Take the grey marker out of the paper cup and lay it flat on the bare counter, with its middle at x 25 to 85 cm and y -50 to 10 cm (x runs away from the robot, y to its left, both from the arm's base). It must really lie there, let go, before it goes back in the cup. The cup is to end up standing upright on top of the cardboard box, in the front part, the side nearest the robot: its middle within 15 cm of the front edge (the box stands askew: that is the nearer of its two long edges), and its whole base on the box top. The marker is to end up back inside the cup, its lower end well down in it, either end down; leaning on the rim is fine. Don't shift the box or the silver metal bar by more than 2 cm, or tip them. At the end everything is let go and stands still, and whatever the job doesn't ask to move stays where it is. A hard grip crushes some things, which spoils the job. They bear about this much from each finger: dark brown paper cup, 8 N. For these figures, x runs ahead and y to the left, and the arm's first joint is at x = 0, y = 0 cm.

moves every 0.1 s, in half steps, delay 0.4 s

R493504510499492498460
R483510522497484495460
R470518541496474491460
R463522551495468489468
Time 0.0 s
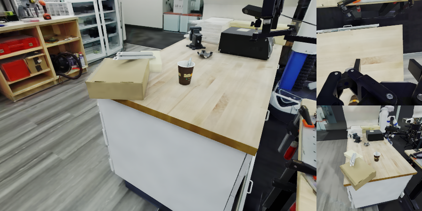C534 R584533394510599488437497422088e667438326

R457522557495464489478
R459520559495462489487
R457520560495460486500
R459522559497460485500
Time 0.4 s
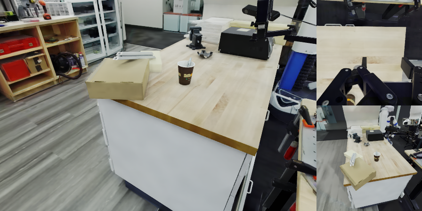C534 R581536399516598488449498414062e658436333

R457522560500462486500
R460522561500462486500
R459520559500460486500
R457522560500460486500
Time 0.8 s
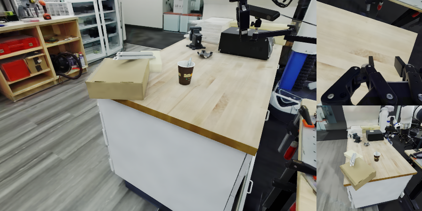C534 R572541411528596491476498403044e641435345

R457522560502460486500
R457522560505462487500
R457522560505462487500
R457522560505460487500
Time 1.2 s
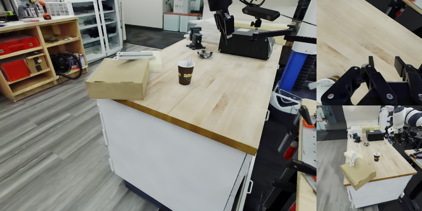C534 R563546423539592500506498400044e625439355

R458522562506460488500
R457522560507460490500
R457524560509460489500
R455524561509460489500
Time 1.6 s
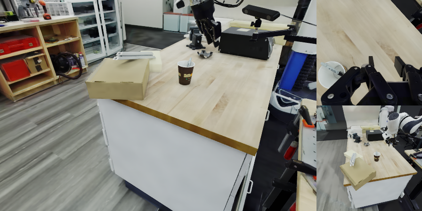C534 R554551435546588515534498406044e614445361

R455524561510462490500
R455522561511462492500
R461528562511462492500
R464536563510462493500
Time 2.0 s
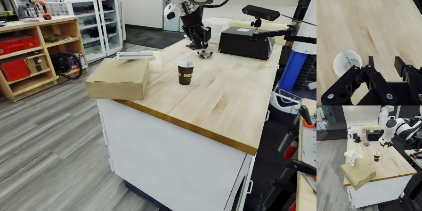C534 R545557448546582534561499421044e606450365

R481544553507474495500
R496546542504488499500
R501526522
R496504508
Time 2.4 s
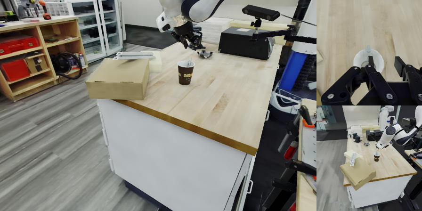C534 R537562460539576552581499441044e600456368

R497492500
R502496499
hold
hold
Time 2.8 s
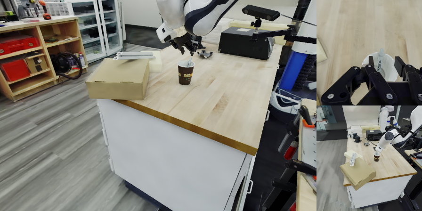C534 R535570467534575557586500449044e597460371

hold
hold
hold
R508514511500502500500
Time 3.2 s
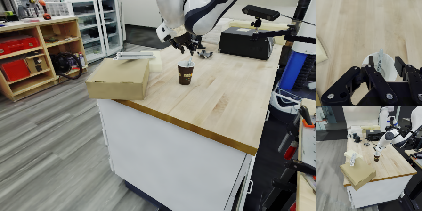C534 R535570467535575557586500448044e597460372

R518528522500506500500
R523542533500508500484
R520542532500506500484
R515532524500502500487
R512526521
R505512514
R501504504
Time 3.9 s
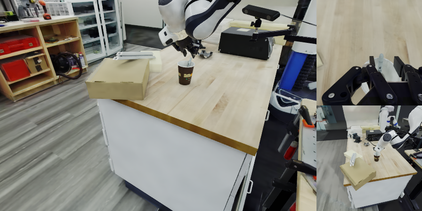C534 R539575471537575555583499445036e596463374

R497498500
hold
hold
hold
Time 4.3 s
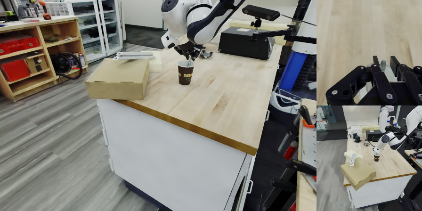C534 R542580475537575555583500445028e595465377

R500500500502500499472
R500500500502500499472
R499500498500500500475
R500500500500500500485
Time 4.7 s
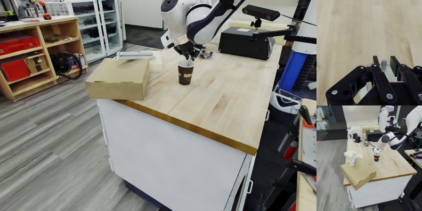C534 R541580475537575555583500445028e595465377

R500500500500502500490
R500500500500500500490
R501476504500500500490
R504450509
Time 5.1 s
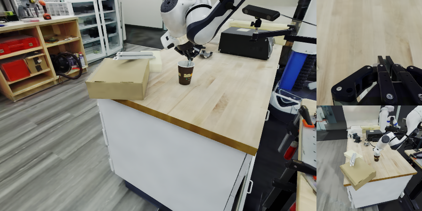C534 R541580475537574556583500445010e595465376

R509408516500498500490
R511390519497496500490
R514388510492494503490
R519396499487492507490
R526448464474492516490
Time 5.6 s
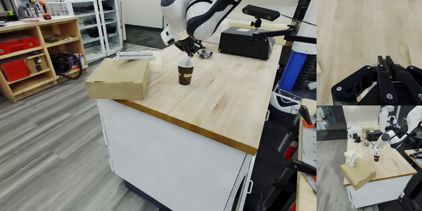C534 R541573476537574556583500445010e597463375

R532496435463494521490
R529546420457494523490
R523558422460494523490
R517576417460494523490
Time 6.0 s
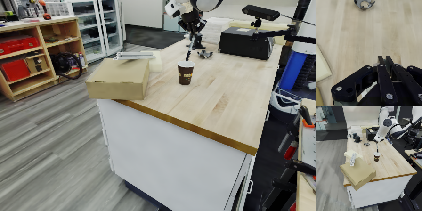C534 R544551478532579553586500449010e607453372

R517586414459492522490
R514594416459492522490
R511594423459494522490
R510600431461494521490
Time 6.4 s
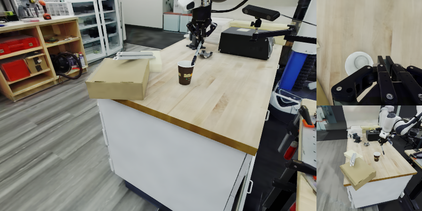C534 R550559462516595528588499452010e617447369

R507604438461494521490
R506606449464494518490
R503604456466494517490
R498582477481498511490
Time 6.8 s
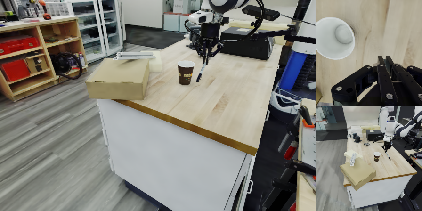C534 R554579445501600499590499457010e619448373

R494560492492500506490
R494530499
R495520496
R498510501500500500518
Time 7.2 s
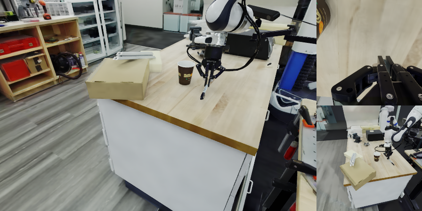C534 R556601434490596474592499460010e617455385

R500504500500500500518
R498498501500500500518
R498498501500500500509
hold
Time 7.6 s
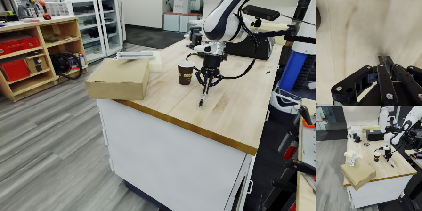C534 R555608434489596473592499460010e616460390

hold
hold
hold
R500476500502498499540
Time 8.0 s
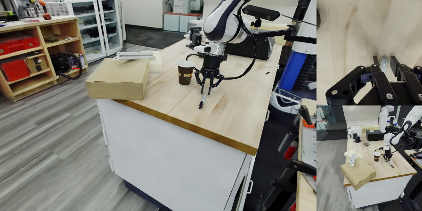C534 R555608434489596473592499460028e616460390

R498454501504498499540
R492440503517496493540
R487446507528492487540
R479464508537490486540
R478474511540492487531
R486490515540492487522
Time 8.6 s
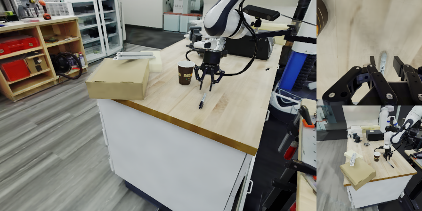C534 R554602435490596475592500462044e616457386

R483498514540490487514
R480500514541490488505
R482498516542492487500
R480498514542492490500
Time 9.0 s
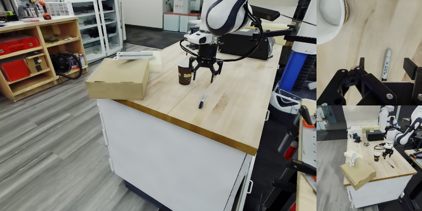C534 R550594437500600500595500468078e613452376

R477498516542490490500
R480498520541490493500
R478498518541490493500
R476498515541490493500
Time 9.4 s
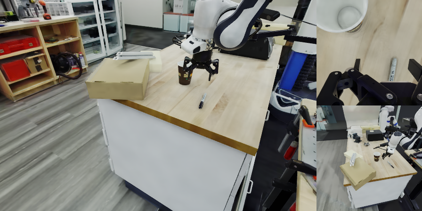C534 R546593439508595529597499475087e606452368

R477496516543490494500
R474496516543490494500
R478496513541490495500
R478496513539490497500
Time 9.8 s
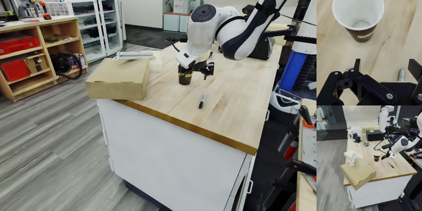C534 R541592442511582556598499483088e597455359

R478496513538488498500
R487508527526492499500
R492520540516496501500
R499516533
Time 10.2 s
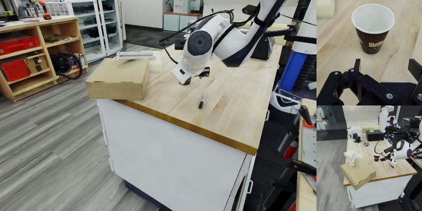C534 R536591445509561578599499490088e587461350

R499508513
R499500496
R502500496
R504502499
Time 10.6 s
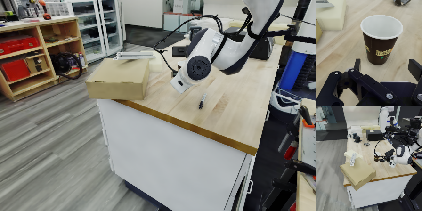C534 R534592450505547588600500494088e581468345

hold
hold
hold
R500510517
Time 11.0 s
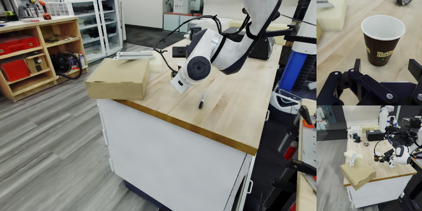C534 R533593451505547588600500494088e580470346

R502518533
R501532553
R499536560
R498530553
R499526543
R498520531
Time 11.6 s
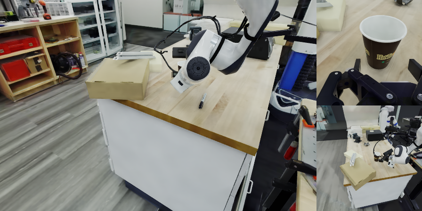C534 R534595455505547588600500494088e579472348

R498518528
R499512516
R499506506
R496500498
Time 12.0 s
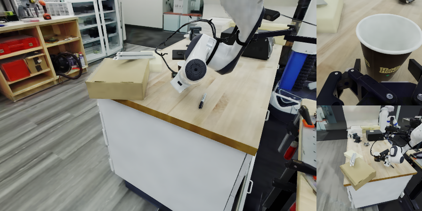C534 R534600465505547588600500494088e576479354

hold
hold
hold
hold
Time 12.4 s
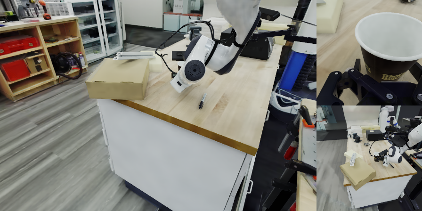C534 R534602468505547588600500494088e575481356

R502500499500500500490
R502500499500500500490
R500500500500500500492
hold
R500484500
R500468500
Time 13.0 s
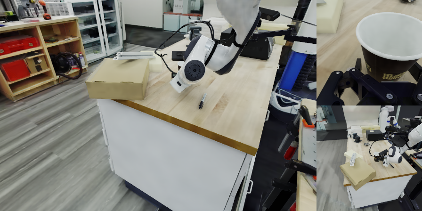C534 R534602468505547588600500494081e575481356

R502454499
R502454499
R495444496
R487430495
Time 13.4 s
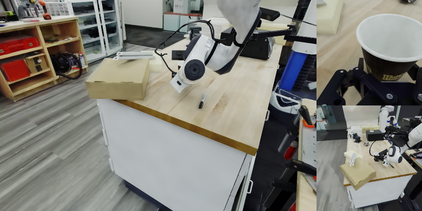C534 R534600468505547588600500494077e576480356

R462424485499496498500
R445432478499494498500
R431444476500494500500
R429446477502494499500
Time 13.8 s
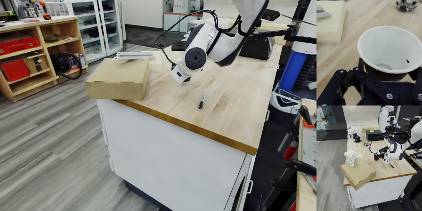C534 R533589468504547588600500495077e580473355

R444456483
R459464487499498498500
R481486494
R494496499
